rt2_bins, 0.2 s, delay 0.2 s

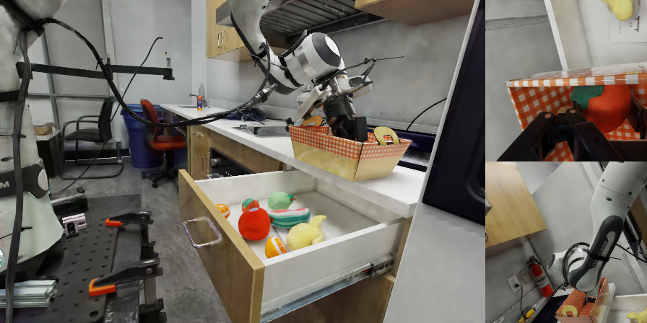R 693 -49 240, -3 -56 -83, 17 81 -56, 48. Camera 220 -471 388, 37 89 -27, 93 -37 5

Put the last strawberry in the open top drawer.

0 127 127 129 127 127 128 235
